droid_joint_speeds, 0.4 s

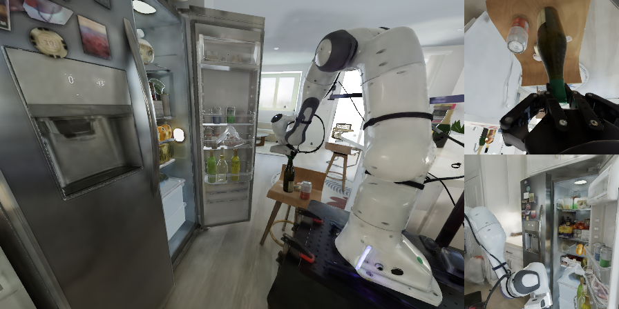R joints -18 19 -28 -126 -61 150 106, 371 -485 884, -17 -60 -78, 98 -19 -7, 27. Camera 133 544 1203, 55 -77 -31, -81 -59 3

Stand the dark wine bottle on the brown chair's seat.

[-0.03, 0.11, -0.01, 0.01, -0.01, 0.07, 0.07, 1.00]
